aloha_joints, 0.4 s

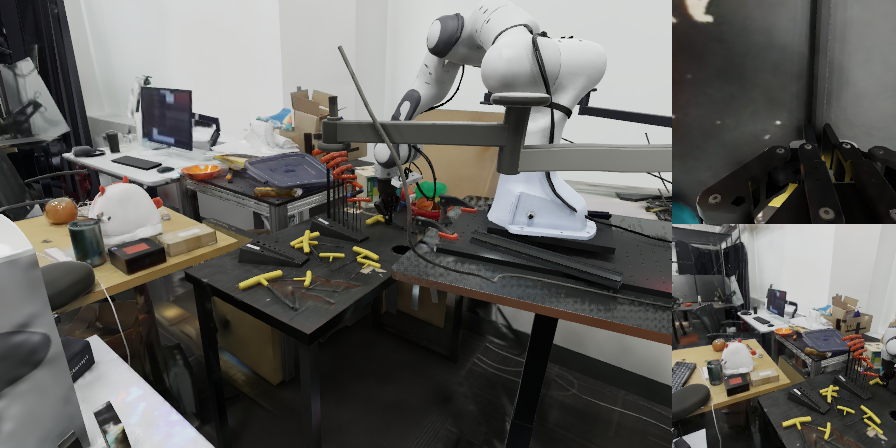R joints -52 65 12 -94 -29 151 -4, 461 -371 18, -9 4 -99, 30 95 1, 11. Camera -63 1025 594, 44 -82 -37, -88 -47 -1
[-0.909, 1.136, 0.216, -1.645, -0.508, 2.639, -0.070, 0.12]

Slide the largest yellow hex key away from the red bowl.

[-0.884, 1.020, 0.151, -1.861, -0.337, 2.766, 0.377, 0.00]
